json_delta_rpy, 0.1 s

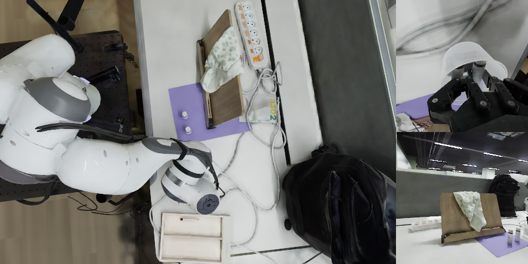R 396 -308 43, -15 37 -92, -97 11 21, 29. Camera 435 -314 1084, 1 12 -99, 99 -12 0

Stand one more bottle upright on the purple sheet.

{"arm": {"position": {"x": -0.1, "y": -0.9, "z": -0.1}, "rotation": {"roll": -0.1, "pitch": -0.1, "yaw": 0.2}, "grip": 0.30}}
